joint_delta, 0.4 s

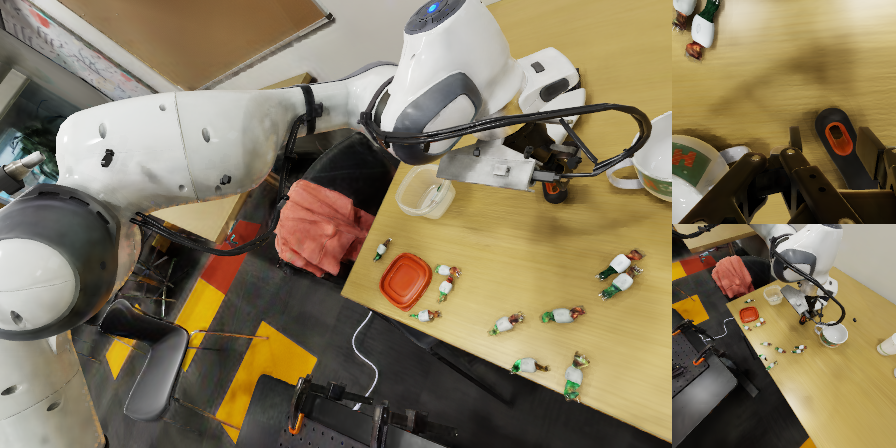R joints -9 48 -23 -91 23 136 -23, 605 -332 91, -1 -1 -100, 35 94 -1, 45. Camera 239 -514 631, 37 72 -59, 26 -69 -67

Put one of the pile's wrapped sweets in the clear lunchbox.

R540401459296549590610501
